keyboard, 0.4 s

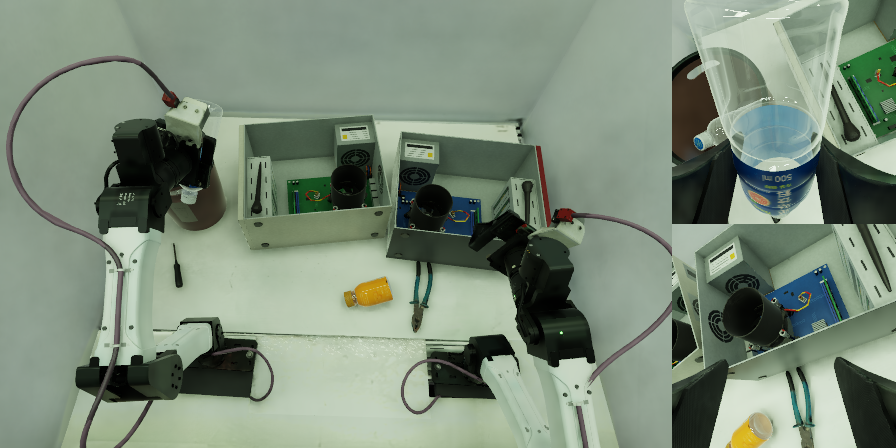R 326 708 360, 16 38 91, 84 43 -33, 88. L -276 632 500, 15 46 88, 94 20 -26, 55. Camera 990, 0 88 48, 100 0 0

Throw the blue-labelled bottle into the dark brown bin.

L> a43 r18 w35 i13 q7 l7 x10
